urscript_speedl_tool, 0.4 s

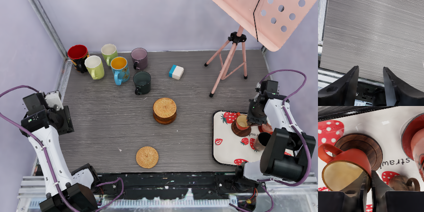R 385 886 422, 9 95 28, 95 0 -31, 6. L -383 775 349, -13 87 48, 96 0 28, 38. Camera 951, -2 86 50, 100 2 0

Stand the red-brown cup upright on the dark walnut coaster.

speedl(in_tool([0.002, 0.000, 0.000, 0.01, 0.02, 0.01]), a=5) # right
rq_move(255) # right
speedl(in_tool([0.000, 0.000, 0.000, 0.00, 0.00, 0.00]), a=5) # left
rq_move(143) # left
